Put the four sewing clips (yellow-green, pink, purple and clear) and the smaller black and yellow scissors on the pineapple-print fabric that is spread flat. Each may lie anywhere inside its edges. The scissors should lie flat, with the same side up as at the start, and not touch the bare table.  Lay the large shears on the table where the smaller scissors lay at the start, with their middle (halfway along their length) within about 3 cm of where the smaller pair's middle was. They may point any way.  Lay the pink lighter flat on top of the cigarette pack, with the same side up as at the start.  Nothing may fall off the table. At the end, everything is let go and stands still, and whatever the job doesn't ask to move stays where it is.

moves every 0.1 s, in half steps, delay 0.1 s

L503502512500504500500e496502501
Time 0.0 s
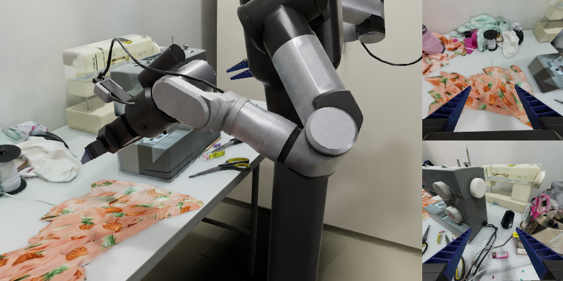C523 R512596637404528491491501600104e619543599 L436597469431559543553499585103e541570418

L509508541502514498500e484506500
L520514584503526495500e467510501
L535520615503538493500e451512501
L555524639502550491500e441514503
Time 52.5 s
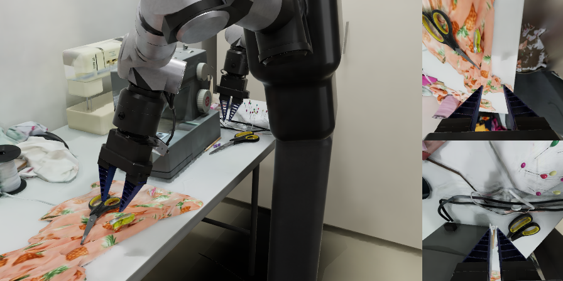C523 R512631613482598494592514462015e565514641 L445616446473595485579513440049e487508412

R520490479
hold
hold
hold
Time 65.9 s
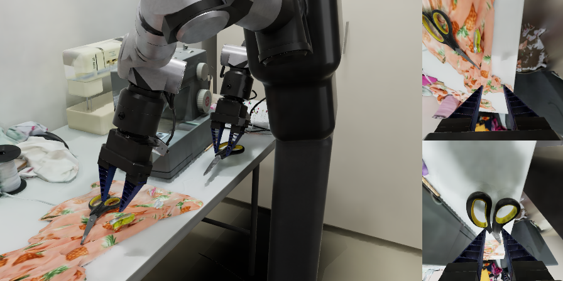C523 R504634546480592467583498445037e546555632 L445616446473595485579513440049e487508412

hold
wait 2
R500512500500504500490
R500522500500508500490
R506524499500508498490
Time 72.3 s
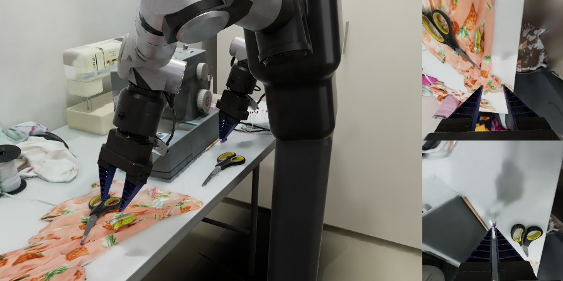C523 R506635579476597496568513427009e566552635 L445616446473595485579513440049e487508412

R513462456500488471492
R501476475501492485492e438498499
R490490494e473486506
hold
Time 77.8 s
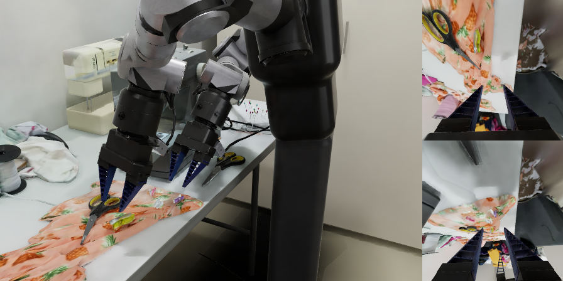C523 R475630495461582458571498430048e516573594 L445616446473595485579513440049e487508412

R515492513487500497500e554528529
R520488524483502498500e580536540
R522486536482506500500e602538543
R521486551482508502500e620534543
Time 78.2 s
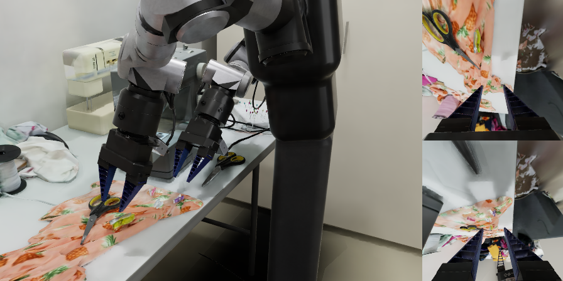C523 R478628498461578451571491431048e527578599 L445616446473595485579513440049e487508412

R520488565487508505500e630524541
R521490575492510508500e630512535
R523492575496510509500e623500528
R523494569500508508500e605492522
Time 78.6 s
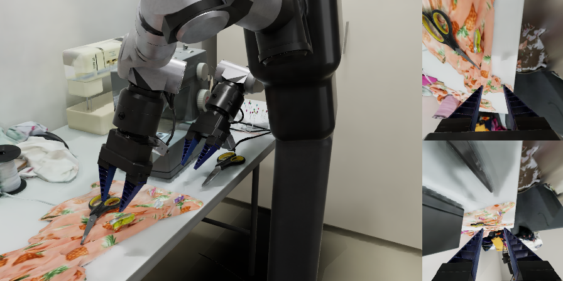C523 R482626512455572447569490428048e552582607 L445616446473595485579513440049e487508412

R520496555502506508500e581488515
R514498534503504505500e551490507
R507500515e521496502
R501498504
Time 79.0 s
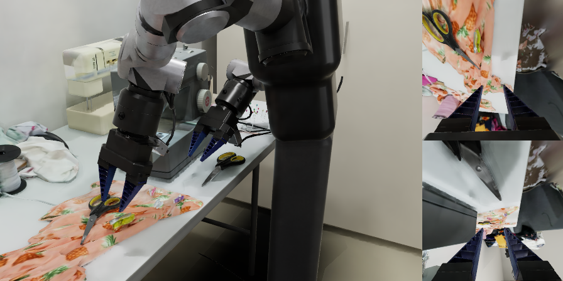C523 R485625521450570449566494426048e566580610 L445616446473595485579513440049e487508412

hold
hold
hold
hold
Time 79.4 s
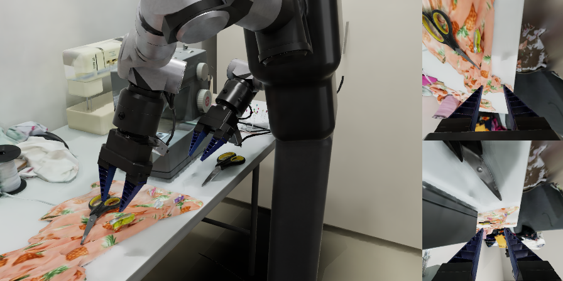C523 R485625521450570450566494425048e566580610 L445616446473595485579513440049e487508412

hold
hold
hold
hold
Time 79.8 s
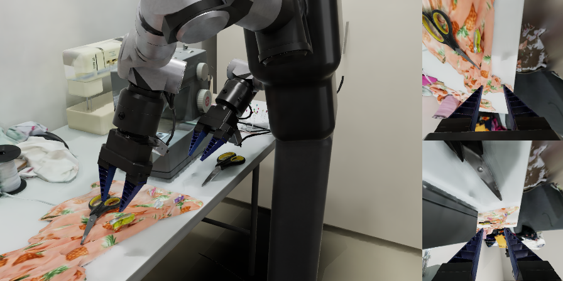C523 R485625521449570450566494425048e566580610 L445616446473595485579513440049e487508412

hold
hold
hold
hold
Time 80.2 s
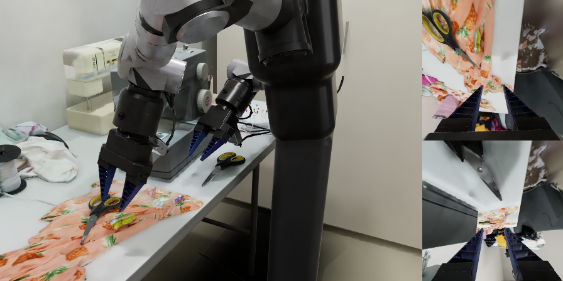C523 R485625521449570450566494425048e566580610 L445616446473595485579513440049e487508412

done
